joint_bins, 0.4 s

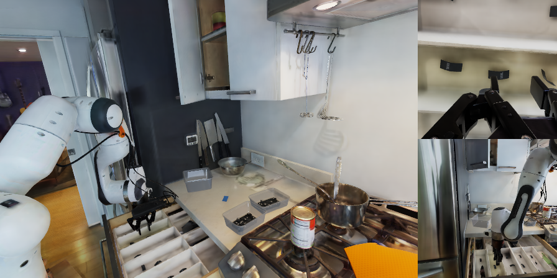R joints 19 43 8 -122 -18 165 -33, 460 270 -91, -2 2 -100, -96 27 2, 43. Camera 6 -579 580, 75 62 -25, 62 -78 -9

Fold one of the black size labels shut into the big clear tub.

127 128 129 128 127 127 128 128
